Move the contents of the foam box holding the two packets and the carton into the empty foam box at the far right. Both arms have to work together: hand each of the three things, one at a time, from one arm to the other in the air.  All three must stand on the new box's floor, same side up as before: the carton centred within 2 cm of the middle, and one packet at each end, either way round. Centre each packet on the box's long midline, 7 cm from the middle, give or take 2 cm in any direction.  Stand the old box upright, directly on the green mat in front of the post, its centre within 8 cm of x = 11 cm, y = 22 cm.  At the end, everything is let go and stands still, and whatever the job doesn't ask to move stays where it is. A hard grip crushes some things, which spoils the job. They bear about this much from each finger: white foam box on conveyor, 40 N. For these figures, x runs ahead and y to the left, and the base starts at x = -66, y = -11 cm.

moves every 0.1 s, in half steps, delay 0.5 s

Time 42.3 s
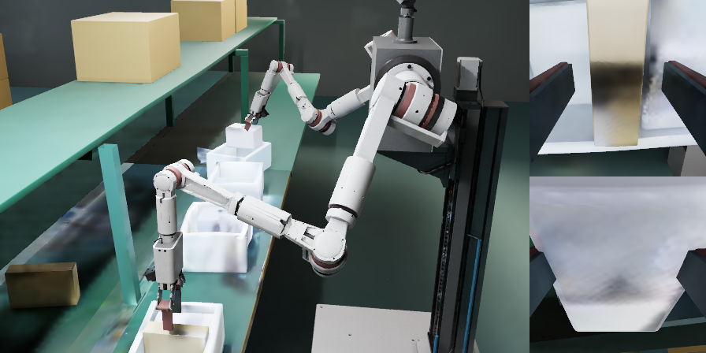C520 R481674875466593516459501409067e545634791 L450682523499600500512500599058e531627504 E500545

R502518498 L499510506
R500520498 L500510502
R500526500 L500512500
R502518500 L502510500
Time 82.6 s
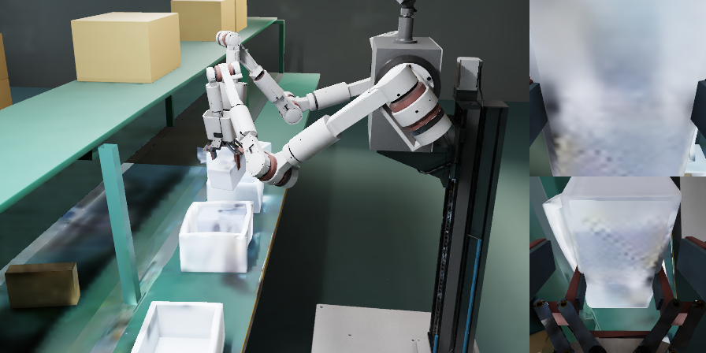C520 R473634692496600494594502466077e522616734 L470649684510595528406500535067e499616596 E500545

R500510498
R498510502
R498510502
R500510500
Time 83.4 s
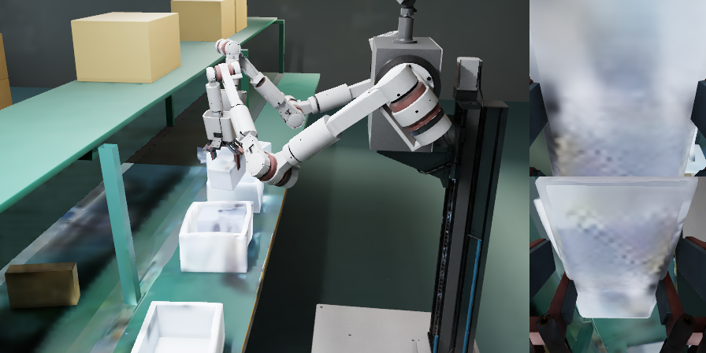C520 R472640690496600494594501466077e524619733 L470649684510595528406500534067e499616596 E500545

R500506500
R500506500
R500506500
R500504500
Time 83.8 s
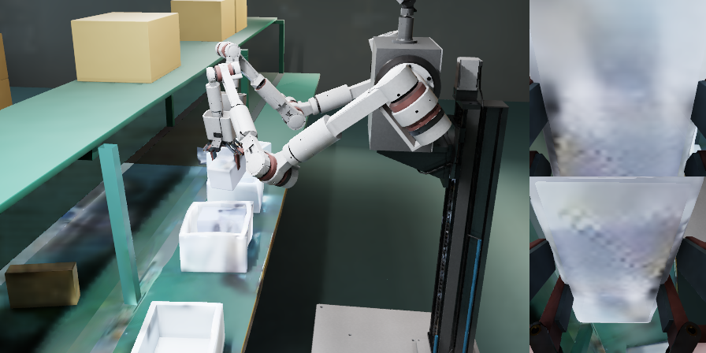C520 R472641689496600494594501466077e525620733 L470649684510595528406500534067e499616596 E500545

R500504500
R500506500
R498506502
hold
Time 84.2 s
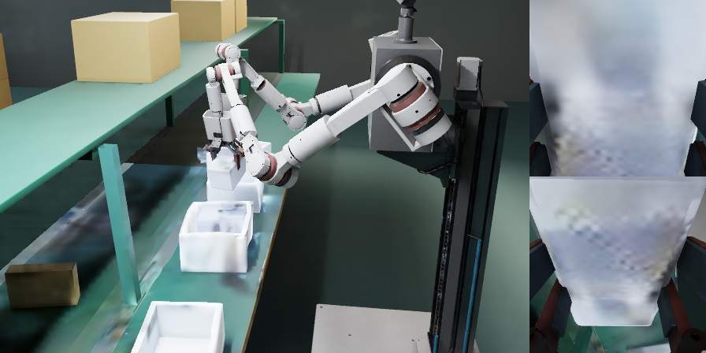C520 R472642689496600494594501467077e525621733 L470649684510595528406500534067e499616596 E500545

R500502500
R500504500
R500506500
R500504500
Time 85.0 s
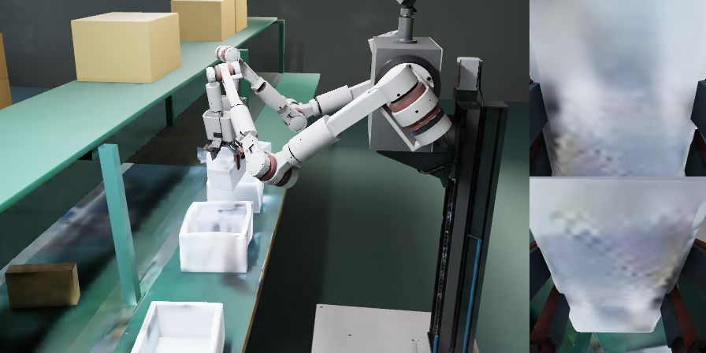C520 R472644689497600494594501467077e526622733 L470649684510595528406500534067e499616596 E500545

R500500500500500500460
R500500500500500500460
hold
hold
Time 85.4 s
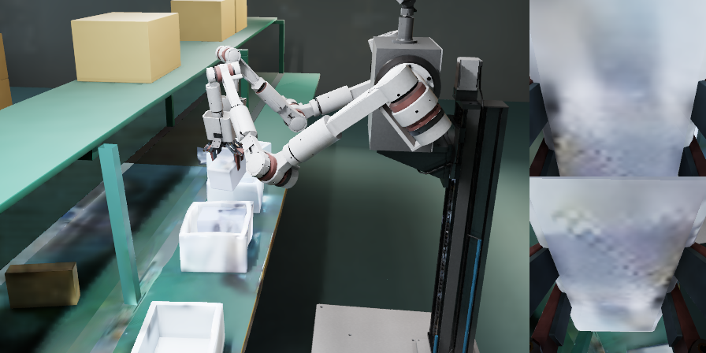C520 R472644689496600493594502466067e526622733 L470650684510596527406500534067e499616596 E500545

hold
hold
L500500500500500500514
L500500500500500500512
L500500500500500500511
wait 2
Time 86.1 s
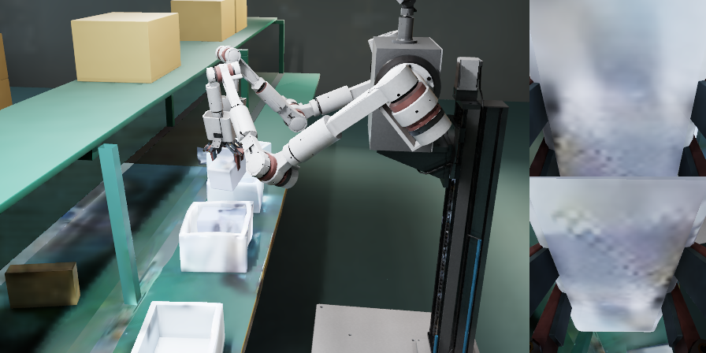C520 R472644689496600493594502466067e526622733 L470650684510596528406500534067e499616596 E500545

hold
hold
L497490494
L497478490
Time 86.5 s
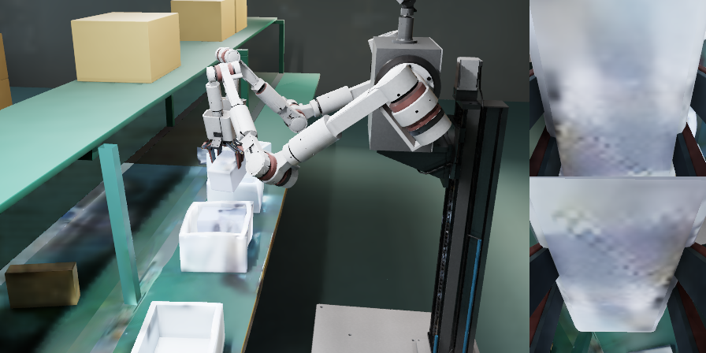C520 R473646689497600494594501466067e526623733 L470649684510595528406500534078e498616596 E500545

L495474491
L495474491e481476480
L497482492e483478478
L494482489
L494478489
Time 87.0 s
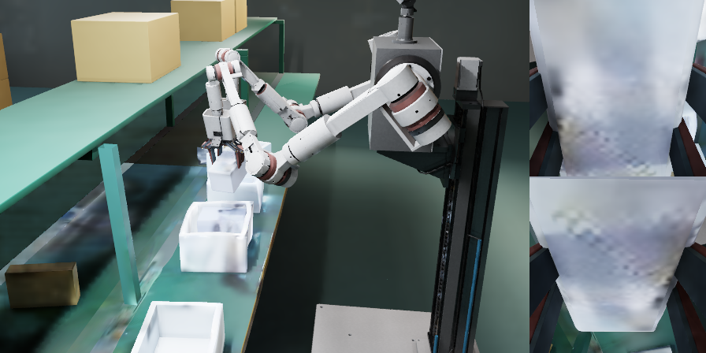C520 R473646689497600494594501466067e526623733 L470646683510595528406500535078e497614595 E500545

L495476491
L495474491
L497482494e490484487
L500494498e492490489
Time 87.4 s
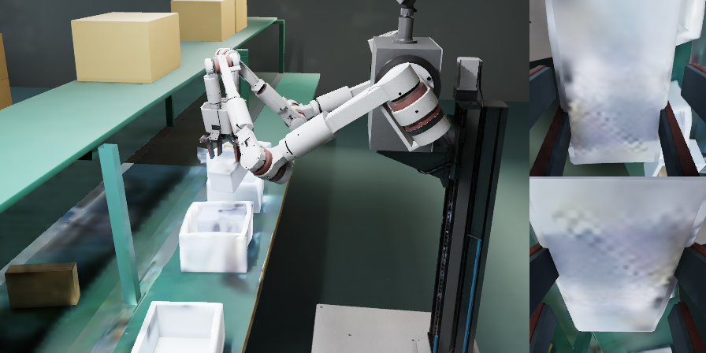C520 R473646689497600494594501466067e526623733 L469642682510595528406500535078e495611594 E500545

hold
hold
hold
R495500507498504500490e500502502
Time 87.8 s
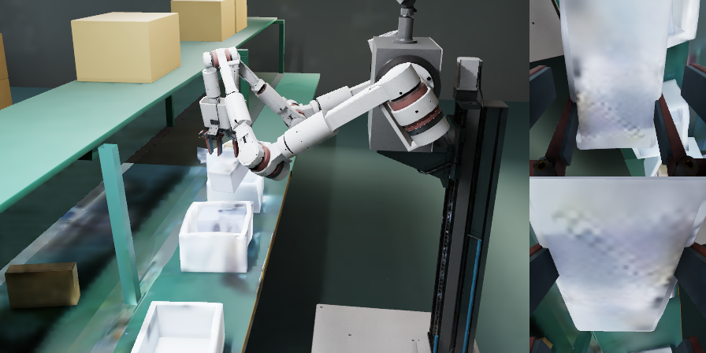C520 R473646689497600494594501466067e526623733 L468637680510595529406500534078e494609593 E500545

R477498523494512503490e501504510
R452496549491524507490e501508522
R432496578487534510490e503512532
R421498610485544510490e504514540
R416502645483554510490e507518548
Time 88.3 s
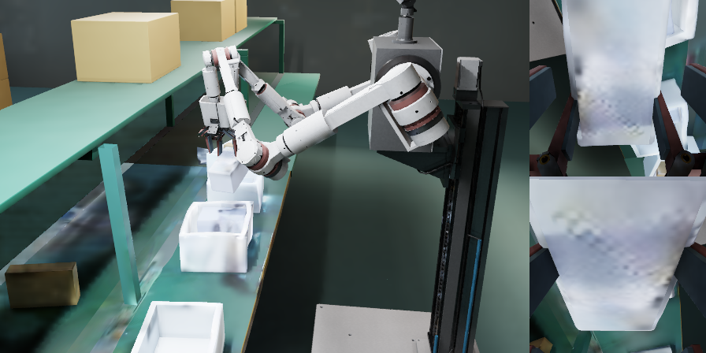C520 R472645690497600493594501465067e526623734 L468637680510595528406500534078e493608592 E500545

R416508679484562512490e510520555
R429516714486568512490e513522561
R450524743489570510490e515520565
R477532764491572509490e518520568
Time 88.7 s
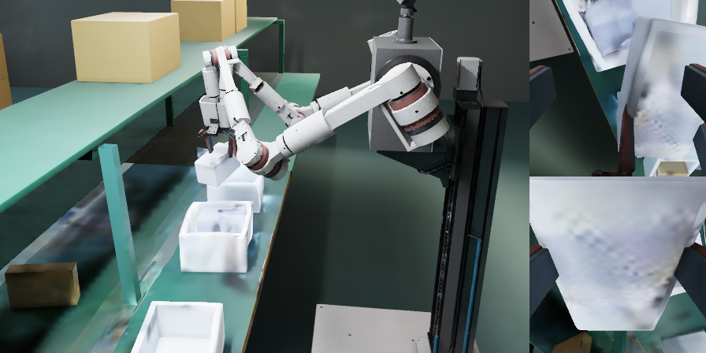C520 R456645710486598486579503439067e527626741 L468637680510595528406500534078e493608592 E500545

R506538774493574507490e522520568
R538546773496572503490e521516566
R565548759498566502490e523516561
R583548733500560500490e524514557
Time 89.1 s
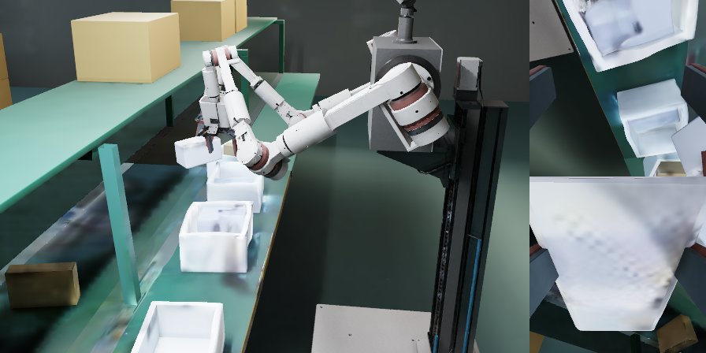C520 R442648758469594488538501408067e530630754 L468637680510595528406500534078e493608592 E500545

R593546699500552498490e523512551
R589538659500542498490e520510542
R572528613500532500490e516506528
R543516563500518500490e510504515
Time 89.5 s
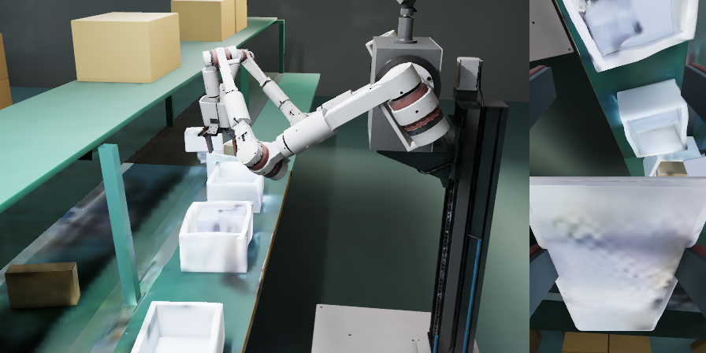C520 R451658816464593505487500401067e534633767 L468637680510595528406500534078e493608592 E500545

R517506522500506500490e503502508
hold
hold
hold
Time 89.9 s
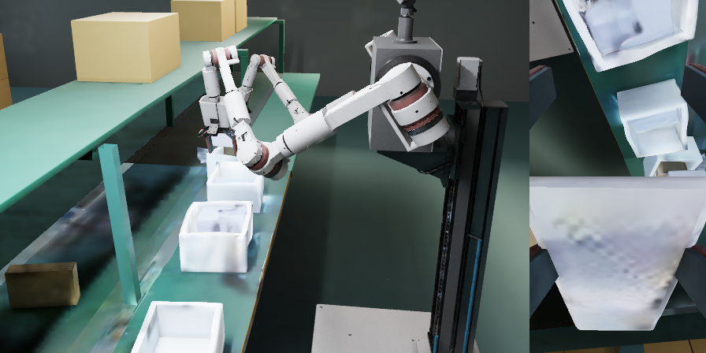C520 R467664846467593515460501408067e537635774 L468637680510595528406500534078e493608592 E500545

hold
L493502495e501506496
L479506479504500501500e504518487
L459512455507498503500e508536475
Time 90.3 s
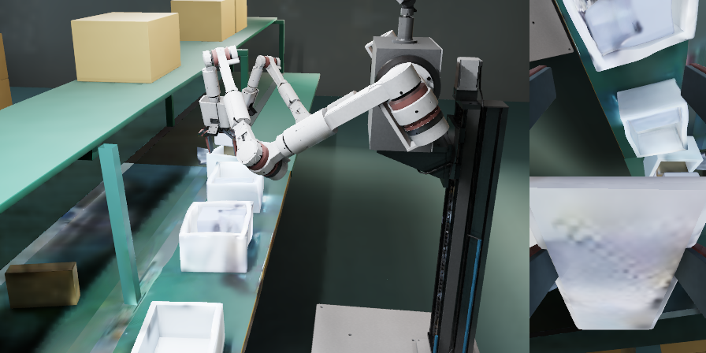C520 R469665848468593516458501409067e539635776 L468637680510595528406500534078e493609591 E500545

L441522430507498505500e515548465
L428532403507496507500e522560456
L421544372505494507500e531570449
L421558340503490508500e538576444
L430572310499486508500e548580437
L449584281495484507500e557580433
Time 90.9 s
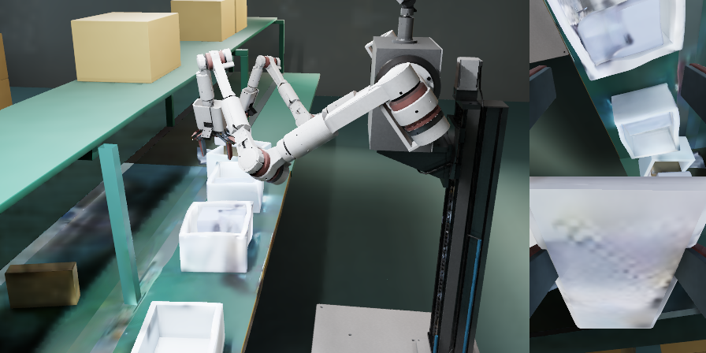C520 R469665848468593516458501409067e539635776 L460639671507594532406496534078e496615587 E500545

L473592257491482505500e565578432
L502594243484482502500e569572434
L531588239480480499500e572562437
L563580245479480495500e574556439
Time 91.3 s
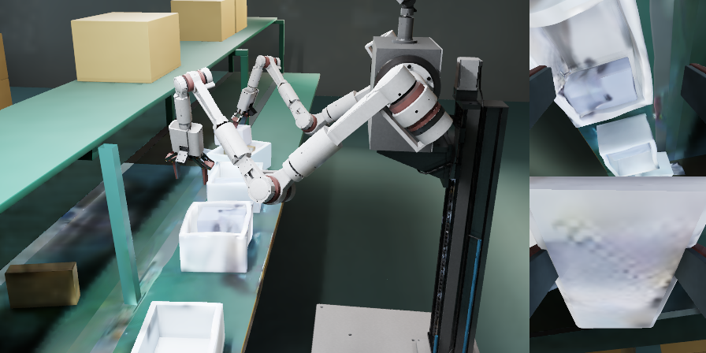C520 R469665848468593516458501409067e539635776 L443651637499594533405489528078e503629576 E500545

L585566262479482493500e571548443
L599552286479484493500e568540450
L600536320480486491500e559530457
L591522358484486490500e548520465
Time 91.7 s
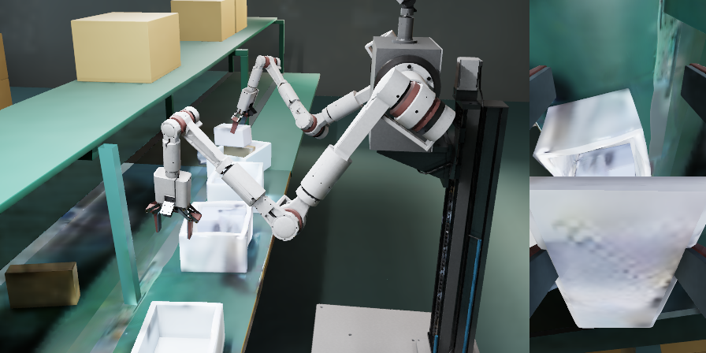C520 R469665848468593516458501409067e539635776 L443670582493597522402489518078e517644562 E500545

L571512401489490493500e537514475
L543506445493496497500e522508487
L517504479e507504495
L503500495
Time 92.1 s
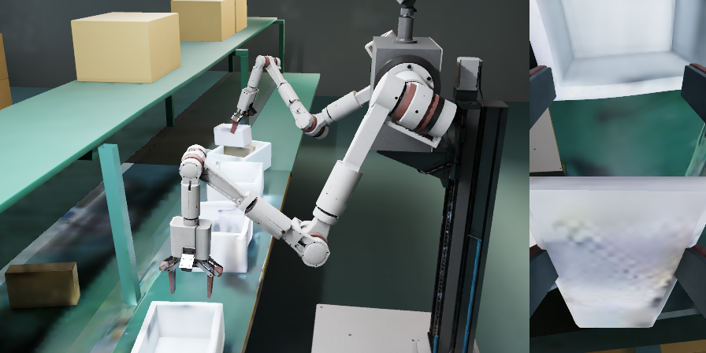C520 R469665848468593516458501409067e538635776 L463681535497600505400497508078e530653551 E500545

hold
hold
hold
R497512496500500502490 L496508503500500500470
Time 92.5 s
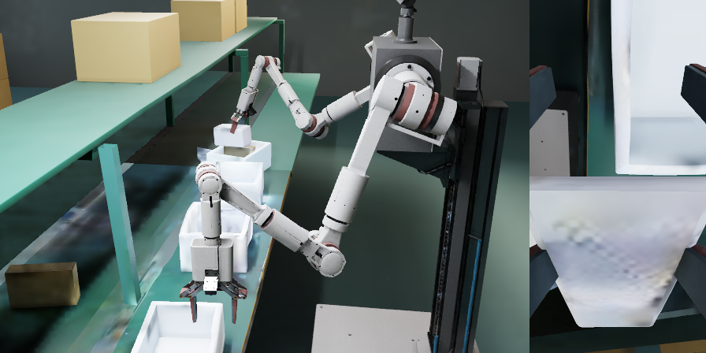C520 R468665848468593516458501409067e538635776 L473683521500600500400500504078e536655547 E500545

R495522495503500506490 L495516507500500500470
R497522494 L497514506500500500478
R501524494503500504490 L499512504
R500526498503500506490 L497512505
R502522498e503508481 L499510504
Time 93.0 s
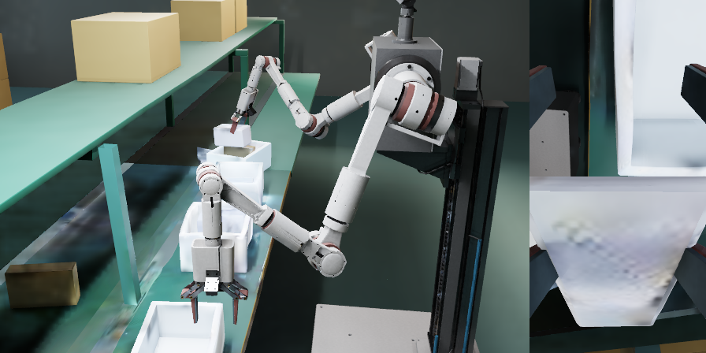C520 R468665849467593517458501409067e539636775 L473683521499600499400499503070e537656547 E500545

R502522498e498502484 L500508502
R497524496 L498510500
R499524496 L498510500
R500524498 L500512502
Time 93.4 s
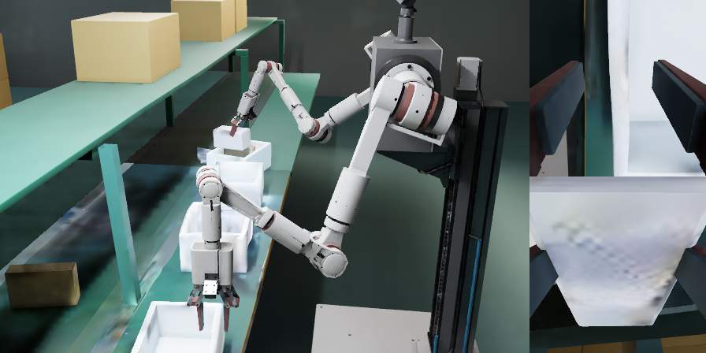C520 R468670848463591519457502410067e541639772 L472685522499600499400499504046e537656548 E500545

R500526500 L502514500
R502520500 L502510500
R502520500 L500510502
R500526500 L500512500
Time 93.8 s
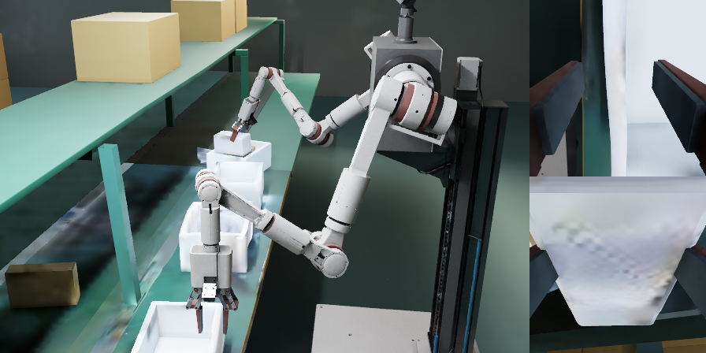C520 R468676848463591519457502410067e543641770 L471688522499600499400499504046e538657548 E500545

R500520498e498502488 L500510500
R502518498e498500488 L500510500e499502510
R500524498 L502512500
R500520500 L500510502
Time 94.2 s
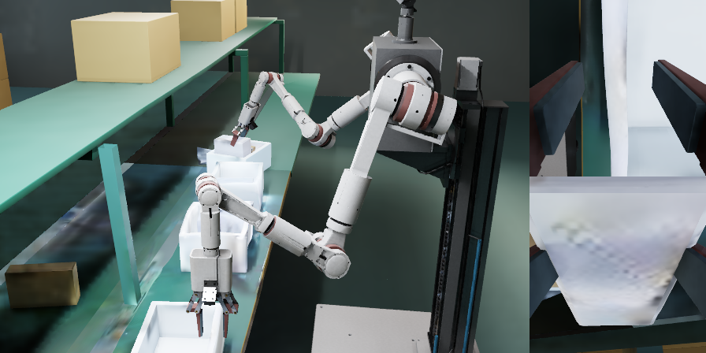C520 R468681848463591519457502410067e544643769 L471690522499600499400499504046e539658549 E500545

R500520500 L500510500
R500526500 L500512500
R502520498 L502510502
R502520498 L502508502
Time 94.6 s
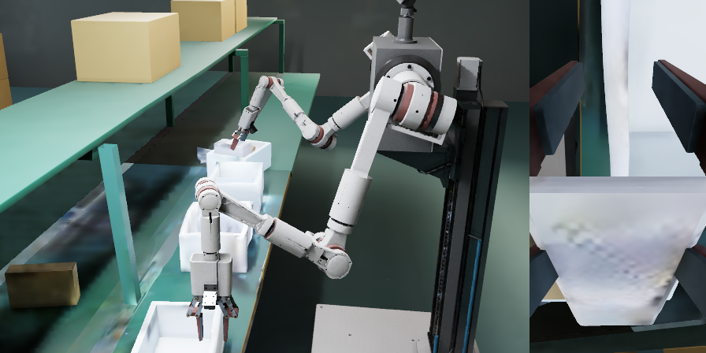C520 R468685848463591519457502410067e545644767 L471692522499600499400499504046e540658550 E500545

R500526500 L500506500
R502520500 L500504500
R502520500 L500506500
R500524500 L500506500
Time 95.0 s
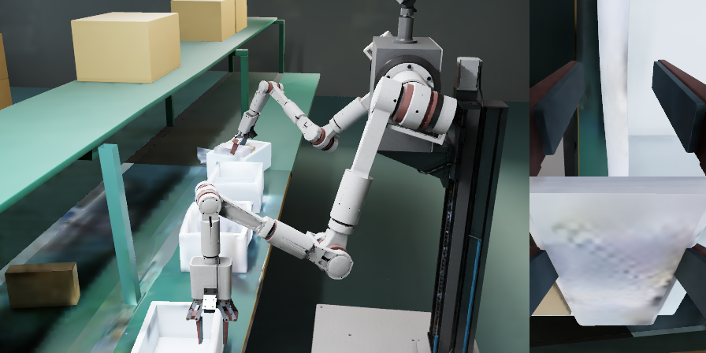C520 R468689848463591519457502410067e546645767 L471695522499600499400499504046e541659550 E500545

R500520498 L502504500
R500514498 L500504500
R502512500
R502514500 L500502500
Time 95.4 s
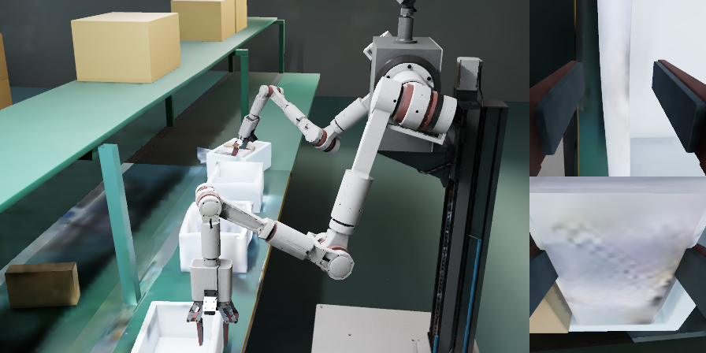C520 R468694848463591519457502410067e548646766 L471696522499600499400499504046e542659550 E500545

R500514500e497498490 L500502500
R500508500500500500514e495498491 L500502500500500500462
R500502498500500500510 L500502500500500500462
R500500500500500500508 L500500502500500500474
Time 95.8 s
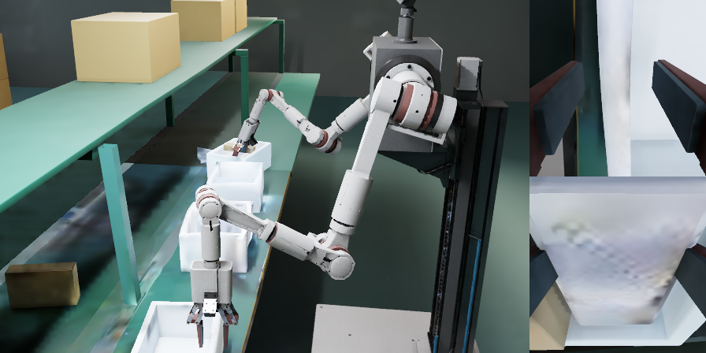C520 R468697848463591519457502410067e548647766 L471696522499600499400499504046e542659550 E500545

L500500500500500500494
L500500500500500500495
L500500500500500500495
L500500500500500500495
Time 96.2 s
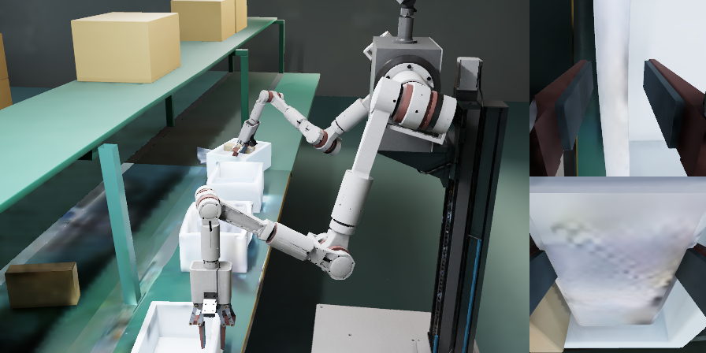C520 R468698849463591519457502410074e548647765 L471697522499600499400499504015e542659551 E500545

R501490504 L500492498
R501478508 L497486496
R501480508 L497488496
R501478504 L498488498
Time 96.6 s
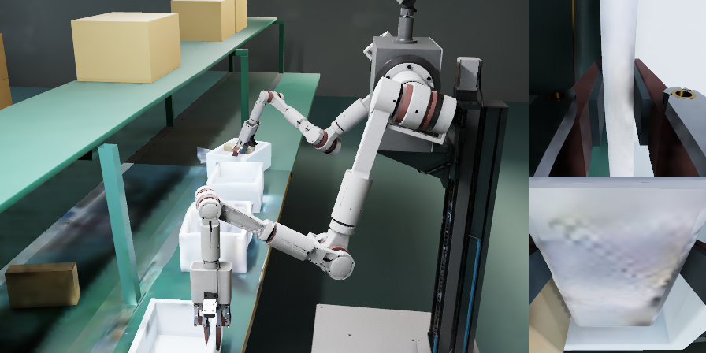C520 R468698849463591519458502409075e548646765 L471697522499600499400500504014e542659551 E500545

R500474500 L498488500
R498480500 L498492500
R498480502 L498490502
R500474502 L500486500
R500480502 L500490500
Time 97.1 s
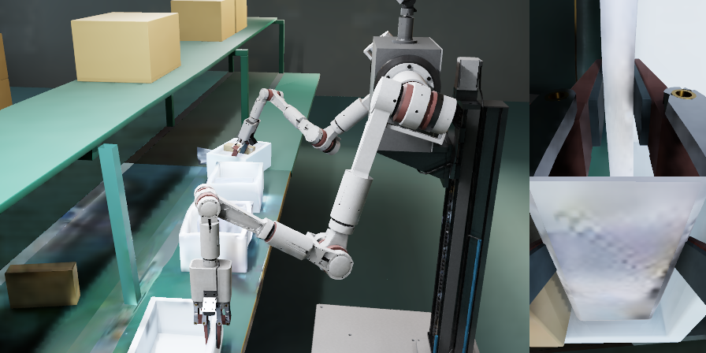C520 R468695848463591518458501409075e547646765 L472695522500600499400500504014e541659550 E500545

R500480500 L498490500
R500474500 L498486500
R498480502 L500488500
R500480502 L500488500
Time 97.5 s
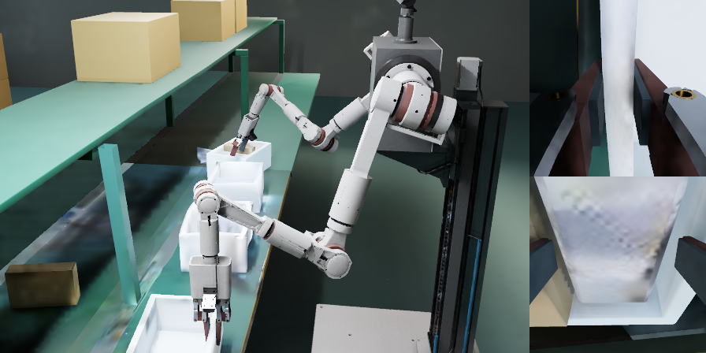C520 R468689848463591518458501409075e545644766 L472692522500600499400500504014e539658550 E500545

R500476500 L498486502
R498482500 L498488500
R500480500 L500488500
R500474502 L500486502
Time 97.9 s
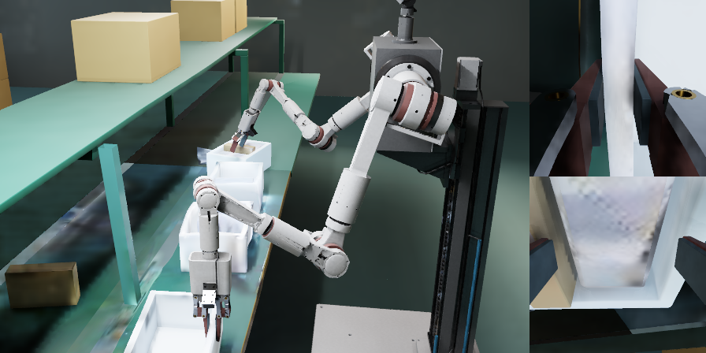C520 R468685848463591518458501409075e544643766 L471690522500600499400500504014e538657550 E500545

R500480502 L498490500
R500492500 L498496500
hold
hold
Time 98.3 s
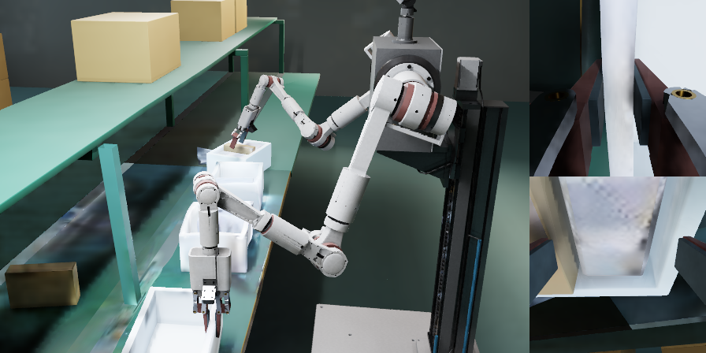C520 R468681848463591518458501409075e543642767 L472688522500600499400500504014e537657550 E500545

hold
L498502514e499500504
L493510553499500496490e503506518
L490518602497502494490e505510536
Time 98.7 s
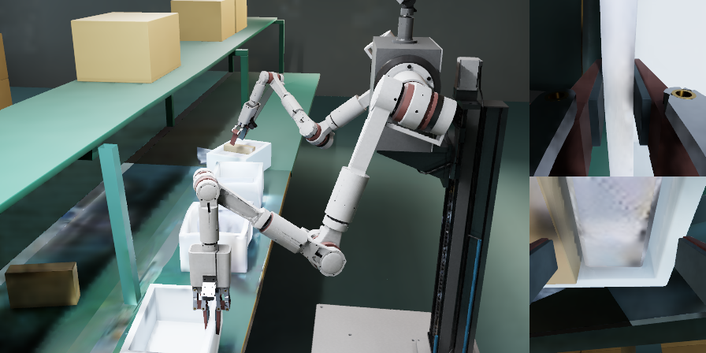C520 R468678848463591518458501409075e542641767 L471686522500600499400500504014e537657550 E500545

L490520645e511516551
L499518676e515518563
L509514691e516516568
L519508691500506502490e516512568
L524500670503506504490e515510561
L525496634e511506547
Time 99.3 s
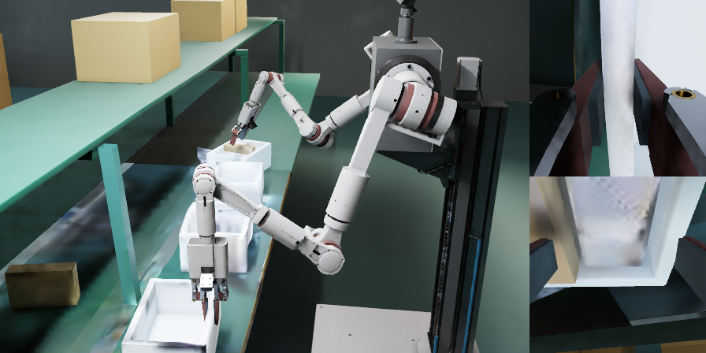C520 R468678848463591518458501409075e542641767 L469689542502600498400502503014e538658557 E500545

L518496582e506502529
L508498531e504502512
L503500506
L500500500
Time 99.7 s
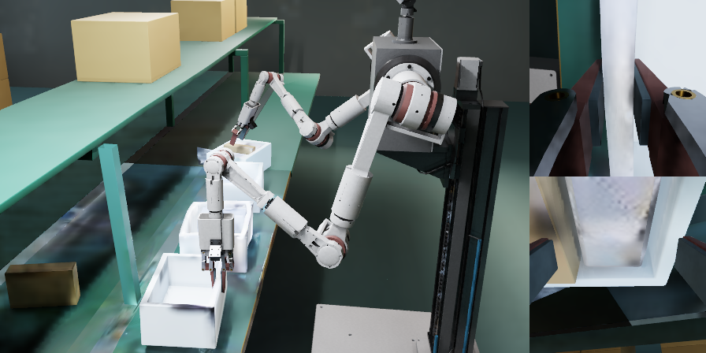C520 R468678848463591518458501409075e542641767 L473691584500600499400500505014e540661570 E500545

hold
hold
L500512498
L499524496
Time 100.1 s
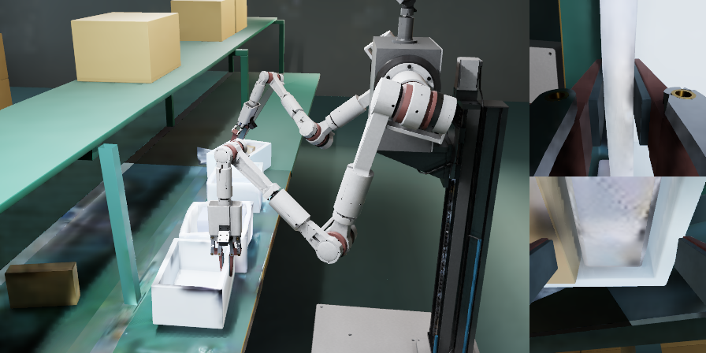C520 R468678848463591518458501409075e542641767 L475690592500600499400500506014e542661574 E500545

L501520496
L502516498
L500518498
L500518498
L500514498
L502508498
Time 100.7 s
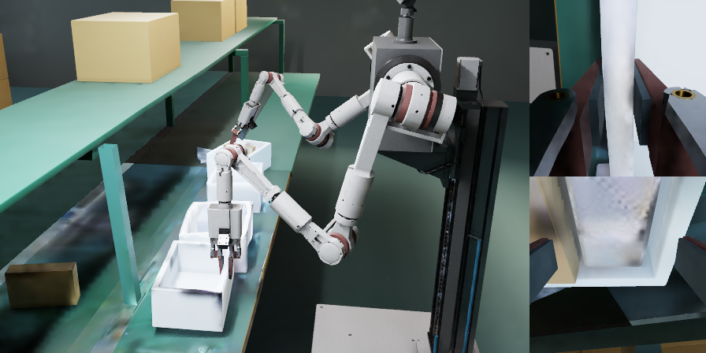C520 R468678848463591518458501409075e542641767 L474693591500600499400500505014e543662573 E500545

L502506500
L500504500500500500534
L500502500500500500534
L500500500500500500526
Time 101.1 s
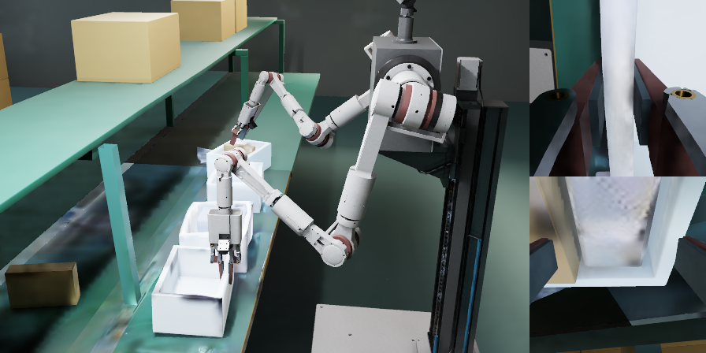C520 R468678848463591518458501409075e542641767 L474696591500600499400500505014e545663572 E500545

L500500500500500500508
hold
hold
hold
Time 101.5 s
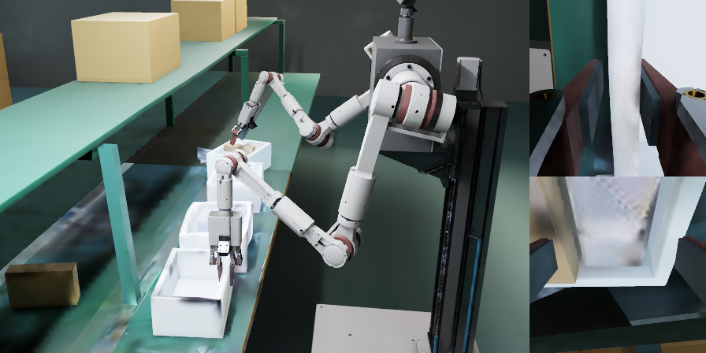C520 R468678848463591518458501409075e542641767 L474697591500600499400500505043e545663572 E500545

L499488504
L497478508
L497484506
L498484502
L500476500
L498480502
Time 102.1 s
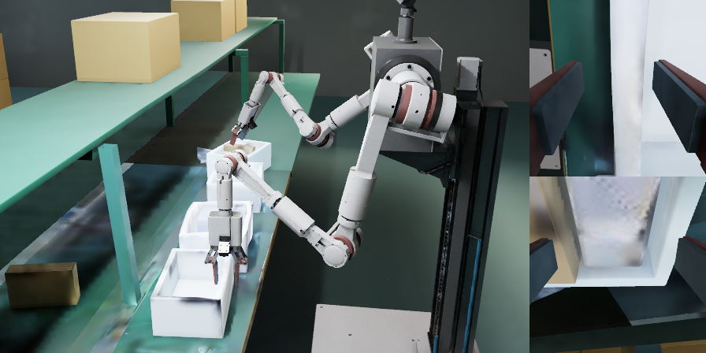C520 R468678848463591518458501409075e542641767 L475697591500600499400501505047e545663572 E500545

L498480502
L500476500
L498482500
L498480502
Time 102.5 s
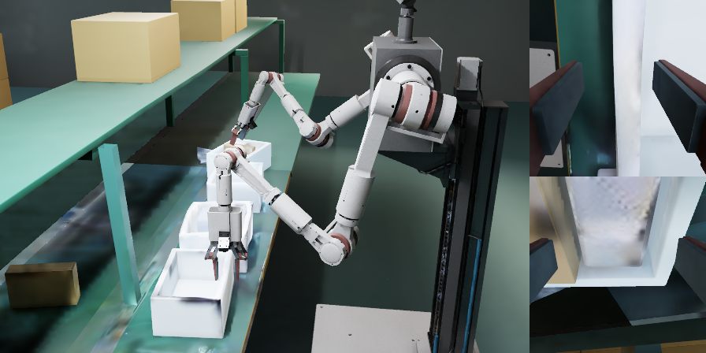C520 R468678848463591518458501409075e542641767 L475693591501600499400501506047e543662573 E500545

L500474502
L498482502
L498482500
L500474500
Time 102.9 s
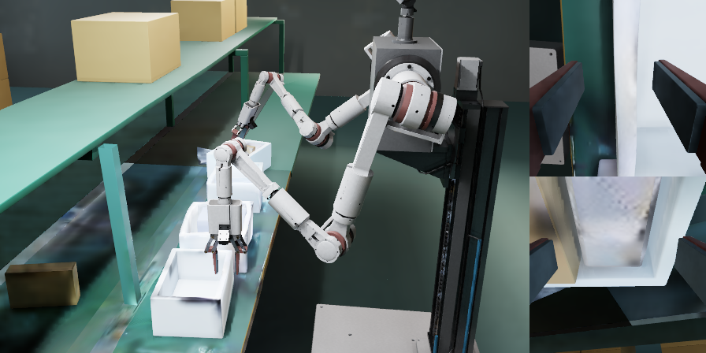C520 R468678848463591518458501409075e542641767 L475688591501600499400501506047e540661575 E500545

L498480500
L498482500
L500476500
L498480500
